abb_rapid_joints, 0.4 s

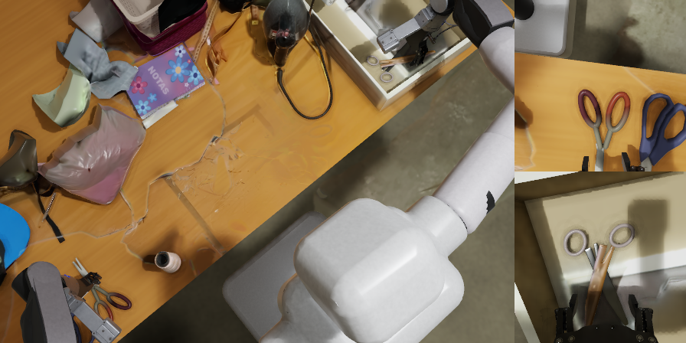R joints 76 81 -97 -62 10 -7 69, 351 -595 49, 5 4 -100, 97 -25 4, 70. L joints -103 73 127 -84 45 -61 -36, 369 449 58, 1 0 -100, -16 99 0, 46. Camera 103 146 1241, 20 -16 -97, -63 -78 0
T_ROB_R: MoveAbsJ [75.6,81.1,-97.2,-62.3,9.5,-6.9,68.6], vmax, fine, tool0;
T_ROB_R: g_MoveTo 70.4;
T_ROB_L: MoveAbsJ [-103.2,72.9,126.8,-84.2,44.6,-61.3,-35.8], vmax, fine, tool0;
T_ROB_L: g_MoveTo 45.9;

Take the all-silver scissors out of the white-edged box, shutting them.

T_ROB_R: MoveAbsJ [85.4,79.5,-108.6,-60.9,6.0,-15.3,69.1], vmax, fine, tool0;
T_ROB_L: g_MoveTo 46.3;
